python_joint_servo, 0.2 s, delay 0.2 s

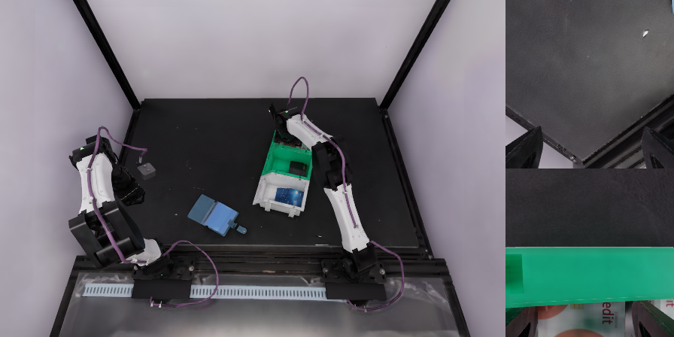R joints 25 146 124 -54 19 37, 519 -131 25, 35 -21 -91, -28 -95 11, 60. L joints 29 79 65 -75 4 74, 205 403 153, 5 -5 -100, -71 -70 0, 66. Camera -182 -3 965, 51 3 -86, 2 -100 -2
right.servo_j([0.430, 2.541, 2.157, -0.938, 0.339, 0.645])
right.gripper.move(0.060)
left.servo_j([0.513, 1.381, 1.142, -1.311, 0.072, 1.294])
left.gripper.move(0.066)

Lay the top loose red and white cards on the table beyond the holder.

right.servo_j([0.431, 2.545, 2.165, -0.943, 0.339, 0.645])
right.gripper.move(0.047)
